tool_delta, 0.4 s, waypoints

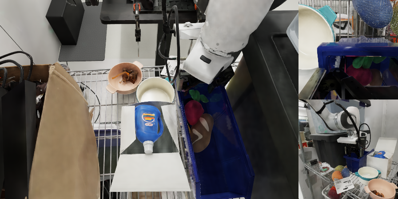R 146 469 265, 1 100 0, 99 -1 11, 72. Camera 571, 0 89 45, 100 -1 0

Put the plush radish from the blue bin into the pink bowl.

R502499505500500500460
